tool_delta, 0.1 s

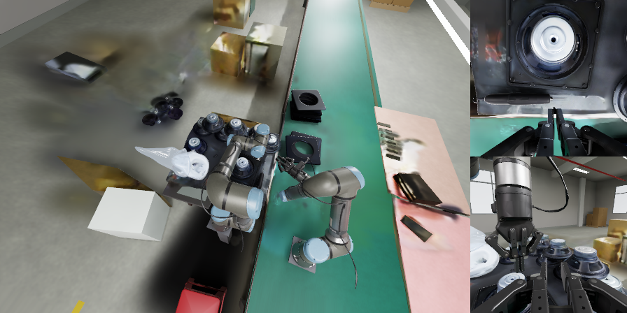R 306 1054 673, -67 0 74, 74 0 67, 23. L 179 1096 693, 3 100 -1, 28 0 96, 7. Camera 1304, 1 84 55, 100 -1 0

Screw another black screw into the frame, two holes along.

R500500500500500500501 L511497509500502481493
